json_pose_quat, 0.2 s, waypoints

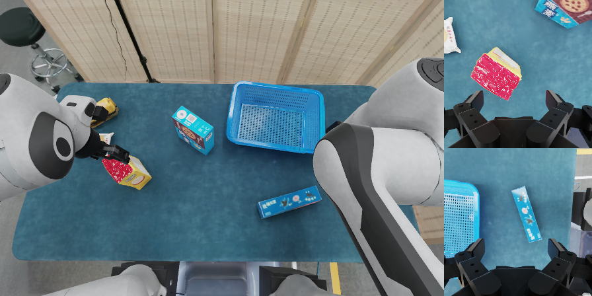R 334 -246 322, 1 1 -100, -100 0 -1, 85. L 344 310 251, 5 -12 -99, -13 -98 12, 85. Camera 135 -1 866, 39 2 -92, 6 -100 1
{"right": {"position": [0.334, -0.246, 0.322], "rotation": [0.006, -0.709, 0.706, 0.003], "gripper": 0.085}, "left": {"position": [0.344, 0.310, 0.251], "rotation": [0.061, 0.996, -0.066, 0.027], "gripper": 0.085}}

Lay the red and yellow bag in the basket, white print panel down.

{"left": {"position": [0.346, 0.322, 0.227], "rotation": [0.077, 0.987, 0.135, 0.028]}}
